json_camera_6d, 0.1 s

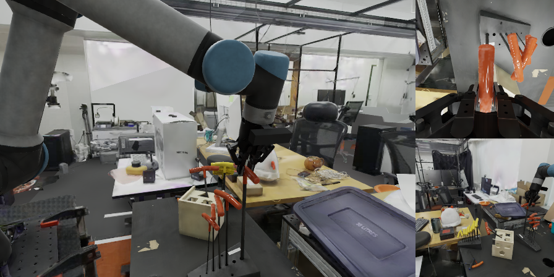R 104 83 614, -10 85 52, -95 6 -29, 19. Camera 541, 0 -98 -21
{"arm": {"position": [0.104, 0.083, 0.614], "rotation": [0.279, 0.524, -0.805, -0.955, 0.062, -0.291], "gripper": 0.019}}

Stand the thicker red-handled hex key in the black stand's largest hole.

{"arm": {"position": [0.103, 0.092, 0.616], "rotation": [0.280, 0.523, -0.805, -0.955, 0.062, -0.292], "gripper": 0.000}}
